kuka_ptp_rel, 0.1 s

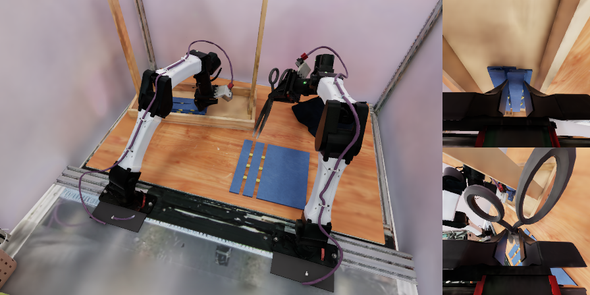R joints 7 118 102 -31 -54 14, 468 -108 194, 31 85 -42, 44 -52 -73, 25. L joints -15 142 134 -74 5 67, 485 192 53, 10 -12 -99, -99 -14 -8, 35. Camera -325 -133 810, 61 18 -77, 28 -96 0

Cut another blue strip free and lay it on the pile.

R: PTP_REL {A1 -0.24, A2 0.68, A3 -0.35, A4 1.60, A5 0.16, A6 2.23}
R: GRIP(0.0)
L: PTP_REL {A1 -0.14, A2 -0.81, A3 -1.07, A4 0.47, A5 -0.48, A6 -0.08}
L: GRIP(50.8)
